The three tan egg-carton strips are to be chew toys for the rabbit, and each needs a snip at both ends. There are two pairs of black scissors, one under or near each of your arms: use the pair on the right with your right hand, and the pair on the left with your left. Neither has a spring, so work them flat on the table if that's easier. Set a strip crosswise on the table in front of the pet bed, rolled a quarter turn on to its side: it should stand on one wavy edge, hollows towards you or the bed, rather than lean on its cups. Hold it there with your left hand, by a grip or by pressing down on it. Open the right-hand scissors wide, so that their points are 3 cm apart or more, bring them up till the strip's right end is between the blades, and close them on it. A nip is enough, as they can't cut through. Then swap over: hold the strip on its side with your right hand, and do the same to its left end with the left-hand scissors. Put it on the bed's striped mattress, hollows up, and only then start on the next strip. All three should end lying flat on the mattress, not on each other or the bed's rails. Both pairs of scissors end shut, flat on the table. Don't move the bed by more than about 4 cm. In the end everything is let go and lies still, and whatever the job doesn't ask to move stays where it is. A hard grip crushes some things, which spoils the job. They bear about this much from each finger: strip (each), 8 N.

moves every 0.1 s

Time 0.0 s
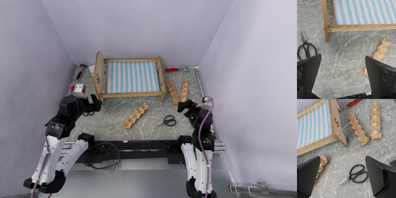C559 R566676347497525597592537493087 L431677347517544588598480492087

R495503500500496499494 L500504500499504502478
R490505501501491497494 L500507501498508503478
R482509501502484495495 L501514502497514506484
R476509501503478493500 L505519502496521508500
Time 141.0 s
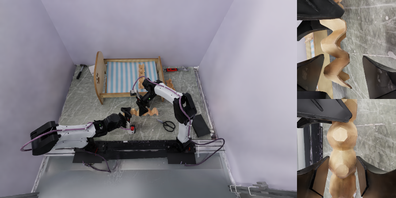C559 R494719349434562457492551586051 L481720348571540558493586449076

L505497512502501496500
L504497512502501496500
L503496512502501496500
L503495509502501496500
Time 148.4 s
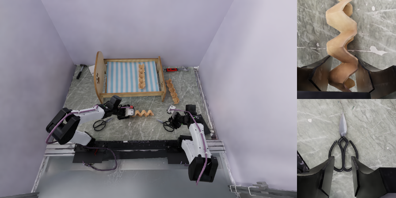C559 R549728338438572533547500588033 L477737353568570521505524403043

R499505498 L499514492494500500500
L498513490494500500500
L497512489494500500500
L497511489494500500500
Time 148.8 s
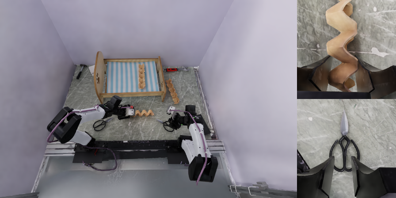C559 R549729337438572532546500589033 L477737353569570521505524403043

L497511489494500501500
L497510489494500501500
L497511489494500501500
L497510490494500501500
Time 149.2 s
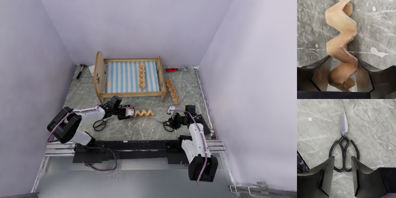C559 R549729338438572532546500589033 L477738352569570520506523403043

L497509491495501501500
L498505494496501501500
L498503496
L498501497
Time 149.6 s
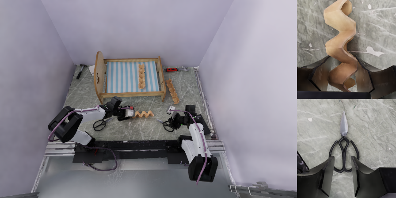C559 R549729338438571532546500589033 L477740351569571517505519402043

L499501499
L499500499
hold
hold
R498508502
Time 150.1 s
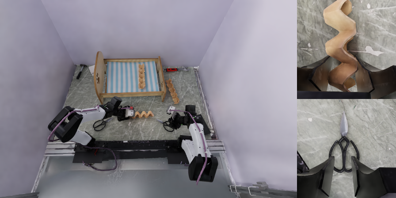C559 R549729338438571532546500589033 L476740350569571517505519402043

R496515505499501500500
R496521505
R498520505
R500516506
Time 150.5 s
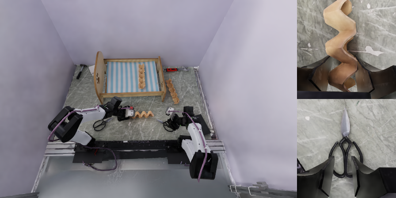C559 R548736337437572530546504589033 L476740350569571517505519402043

R501510507503502499500
R501508506503501499500
R501507506
R501508504
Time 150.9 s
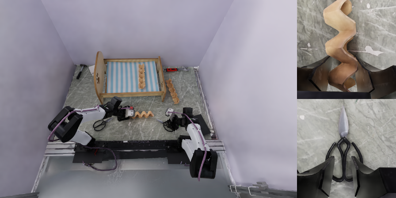C559 R548739338437571531547502588033 L476740350568571516505518402043

R501508503
R501508503
R501508503
R501505503
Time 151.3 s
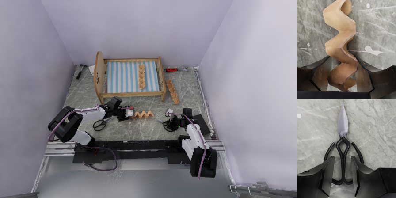C559 R548741338437571531547502588033 L476740350568571516505518402043

R501502503
R501500503
R501500502
hold
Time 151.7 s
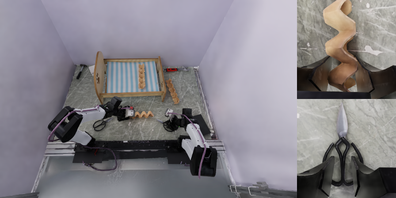C559 R548742339437571532547502588033 L476740350568571516505518402043

hold
R501500501500501499540
R501500500500501499540
R501500500500501499540
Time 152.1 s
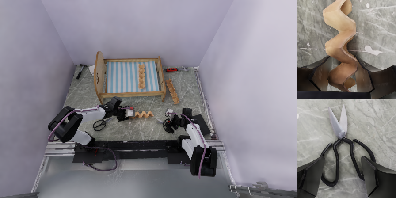C559 R548742339437571532547502588073 L476740350568571516505518402043

R501500500500501499516
R501501499499500499511
hold
hold
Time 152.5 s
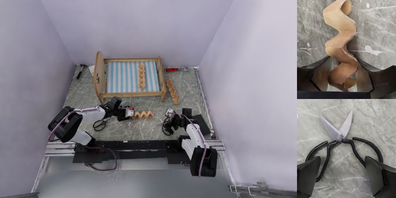C559 R548742339438571532547501588086 L476740350568571516505518402043

hold
hold
R497500501
R494499503500500500500
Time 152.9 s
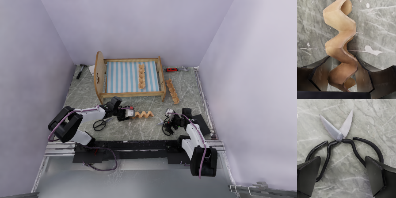C559 R548742339438572532547501588086 L476740350568571516505518402043

R491498505
R490498508
R491499510500504500500
R491498511501505500500
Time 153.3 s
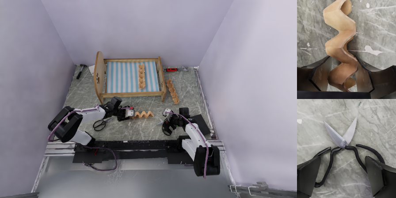C559 R544742340438572530545502589086 L476740350568571516505518402042

R492498512501505500500
R492499511501505501500
R492499512501505501500
R491498512502504501500
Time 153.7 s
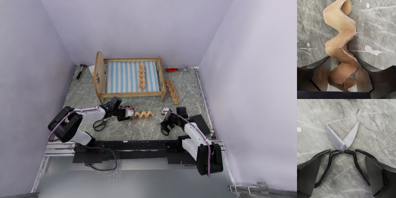C559 R542742341438572531547502588086 L476740350568571516505518402042

R491499511501504500500
R491499511501504500500
R491498511501504500500
R491498511501504500500
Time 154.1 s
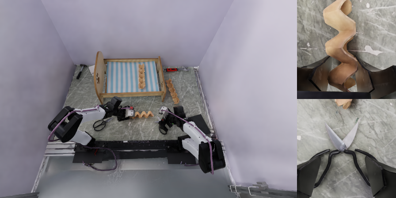C559 R538742343439572532547501588086 L476740350568571516505518402042

R492498510500504500500
R492498510500504501500 L500500501501500502500
R494498509500504501500
R494498508499504500500
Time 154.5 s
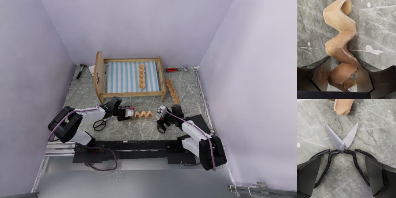C559 R536742345439572534548500588086 L476740350568572517505518402042

R493498508499504500500
R494498507499504500500
R496498506499504500500
R499498504499503500500
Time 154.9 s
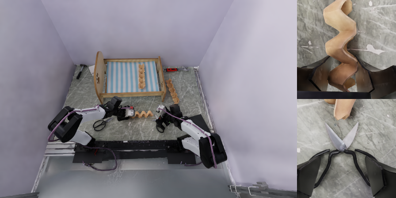C559 R534742346439572534550500587086 L476740351567572518506519402042

R500498504
R500498503
R500498503
R500498503
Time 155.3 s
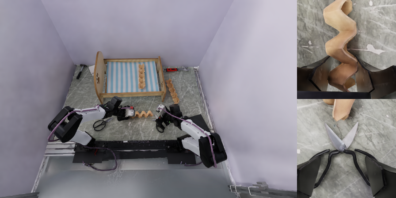C559 R534742347440572534550501586086 L476740351566573518506519402042

R501499502
R501499502
hold
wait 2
R498499502501502500500
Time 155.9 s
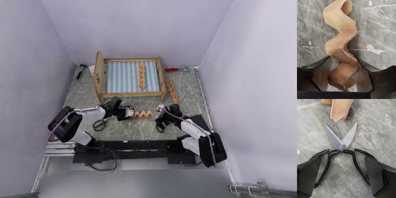C559 R534742347440572535551501586086 L476740351566573518505519402042

R496498503501504500500
R494499504501506500500
R493499505501506501500
R494501504501504502500
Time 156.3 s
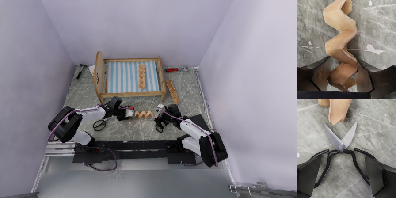C559 R534742347443573537555500584086 L476740351566573518505519402042

R496503504501503502500
R497503502
R498503500
R498503499
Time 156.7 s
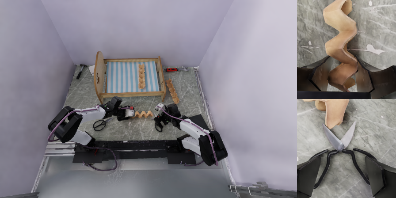C559 R533742349443573539557501582086 L476740351566573518505519402042

R498503498
R498503498501499501494
R498503498501499501494
R498503498501499501488
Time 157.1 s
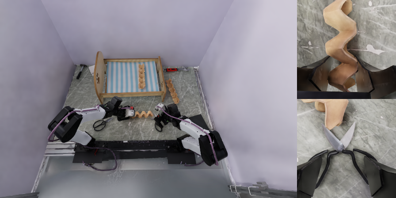C559 R533742349443572540557500582080 L476740351567573517505519402042

R499503498500499501488
R499503497499499501488
R501503497499499500488
R501503497499499500488
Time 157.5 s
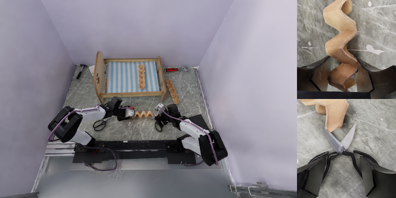C559 R532742349442571540557500582063 L476740351567573517505519402042

R501503496499499499488
R502503496498499499488
R502503496498500499488
R502503496498500499488
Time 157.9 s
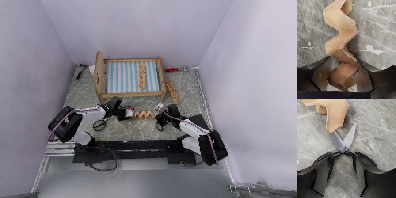C559 R532742349442571540557500582047 L476740351567573517505519402042

R502503496498500499488
R502503497498500499488
R502503497498500499488
R502503497498500499488
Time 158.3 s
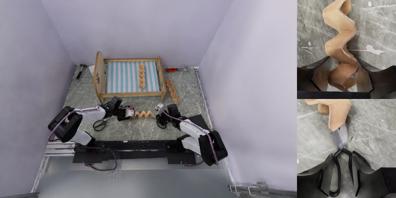C559 R532742349442571540556500583034 L476740351567572517505519402043

R502503497498500499489
R502503497498500499494
R502503497498500499494
R502503497498500499494
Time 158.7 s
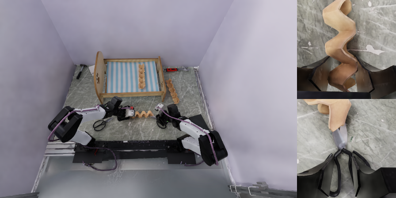C559 R532742349442571540556500583034 L476740351567572517505519402043

R501502497498500499504
R501502498
R501502498
R501502498
R501501498
R501501498
R501501498
R501502498
R501502498
R501502498
R501501498
R501501498
R502498499499501499514
R502495498
R502496499499501499496
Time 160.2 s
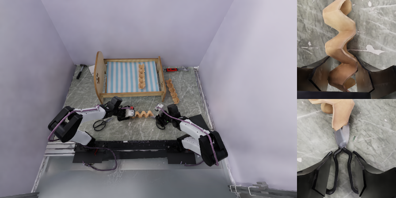C559 R532742348441571538555501583044 L476740351567572517505519402043

R503496502500501499488
R502496504501502499512
R500496503501501500521
R500496503501501500515
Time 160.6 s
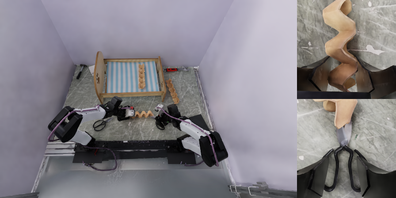C559 R532742347440571536554503584054 L476740351567572517505519402043

R502497505502502499500
R502497506502502499500
R502496506502502499500
R502496506502502499500
R505497503502500499500 L498497501
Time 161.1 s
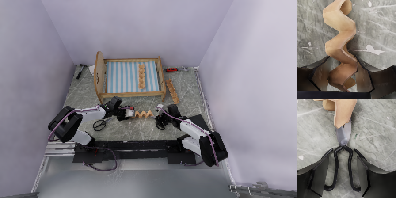C559 R532742347441572536555503584054 L476740351567572517505519402043

R507498501502497499500 L497494501
R509499499502494500500 L491494504497500500500
R509499498502493501500 L486494506494500500500
R507499497502492501500 L485494507494500500500
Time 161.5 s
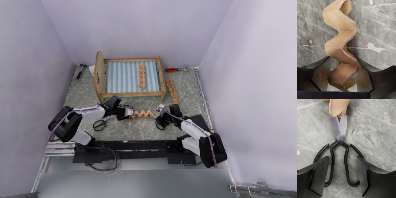C559 R535742347441573536553502585054 L474739352567572516506517402043

R504499496501493501500 L486496506494500501500
R503499496501493501500 L488500500493502501500
R502499496501494501500 L488502499492502501500
R502499497501495501500 L487501500493501501500
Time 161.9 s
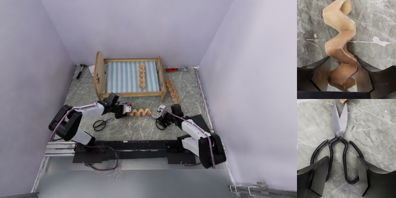C559 R536742346440572534549500587054 L471739354567573513506513401043

R502499497501495501500 L488500501493501501500
R502499497500495502500 L489500500494501501500
R501499498500496502500 L492500499495501501500
R500499498500497501500 L494500497496501500500
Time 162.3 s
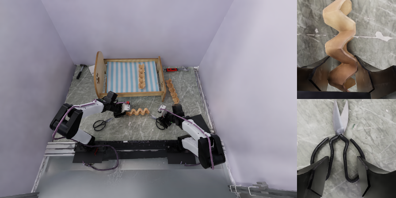C559 R537742346439572532547500588054 L469739355567574511506509401043

L496499496497501500500
L497499498
L497499498
L496499498
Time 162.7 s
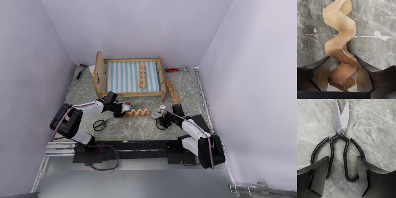C559 R537742346439572532546500589054 L469739354567574510505508400043

L497499499
L498499500
hold
hold
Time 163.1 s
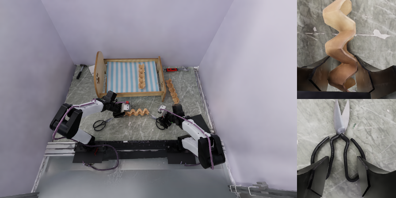C559 R537742346438572532546500589054 L468738354567574509505507400043

hold
R499499500500500501466 L500502500
R499499500500500501466 L500504500
R499499501500500501463 L500506500
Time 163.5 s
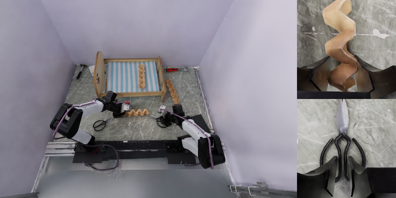C559 R538742346438572531545500589019 L468739354567574508505506400043

R498500500500500501485 L500507501
R502496499500500501492 L500506501
R505492497 L500505501
R513492496500497501500 L500504500
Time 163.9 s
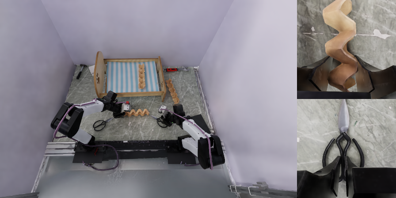C559 R538742345438573530546502589009 L468740354567574508505506400043

R519492497502494501500 L500503500
R523492500504491501500 L500504500
R523492502506488501500 L499504500
R516496503507488500500 L499504499
